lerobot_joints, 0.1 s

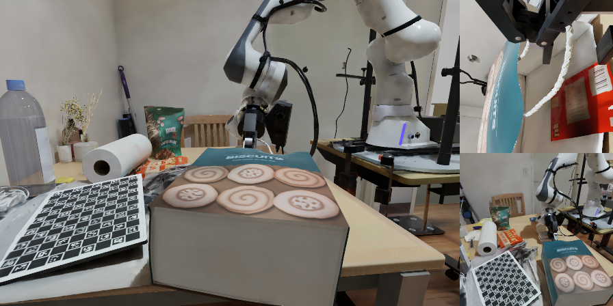R joints -2 36 13 -120 99 133 -67, 577 262 91, 27 83 -48, -8 -48 -87, 49. Camera 694 808 230, -14 -97 -21, -99 14 -1
{"j1.pos": -1.9, "j2.pos": 35.6, "j3.pos": 12.9, "j4.pos": -119.8, "j5.pos": 99.0, "j6.pos": 133.2, "j7.pos": -67.1, "grip.pos": 55}

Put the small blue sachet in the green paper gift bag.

{"j1.pos": -3.4, "j2.pos": 29.0, "j3.pos": 10.1, "j4.pos": -124.2, "j5.pos": 89.5, "j6.pos": 132.5, "j7.pos": -59.3, "grip.pos": 54}
